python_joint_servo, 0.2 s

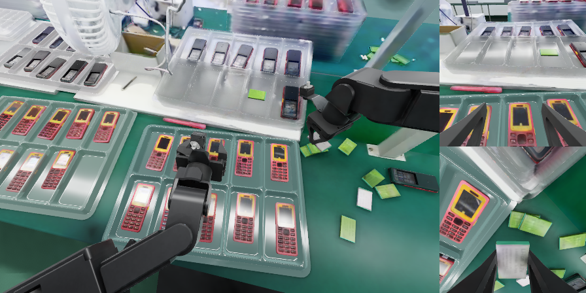R joints -67 49 96 -106 -78 -29 71, 496 -236 95, -1 -2 -100, 50 -87 1, 34. L joints 4 -19 -59 112 3 52 -26, 473 55 110, 95 -15 -26, -16 -99 -1, 64. Torso joints 51. Base. Camera 217 26 529, 50 0 -86, 0 -100 0
right.servo_j([-1.176, 0.864, 1.674, -1.847, -1.370, -0.511, 1.239])
right.gripper.move(0.034)
left.servo_j([0.063, -0.333, -1.037, 1.947, 0.058, 0.909, -0.462])
left.gripper.move(0.064)
torso.move(0.051)
base.move(0.000, 0.000, 0.000)

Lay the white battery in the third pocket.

right.servo_j([-1.177, 0.702, 1.633, -1.803, -1.408, -0.747, 1.272])
right.gripper.move(0.000)
left.gripper.move(0.065)
